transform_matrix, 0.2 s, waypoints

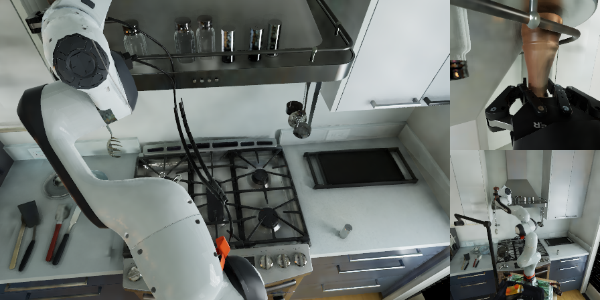R 400 519 926, 64 75 -17, -76 65 1, 50. Camera -58 -45 1196, 60 25 -76, 38 -93 -1
matrix: -0.112 -0.763 0.636 0.400 -0.122 0.646 0.753 0.519 -0.986 0.007 -0.166 0.926; gripper: 0.050

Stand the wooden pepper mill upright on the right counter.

matrix: -0.079 -0.764 0.641 0.399 -0.093 0.646 0.758 0.518 -0.993 0.001 -0.122 0.962; gripper: 0.010
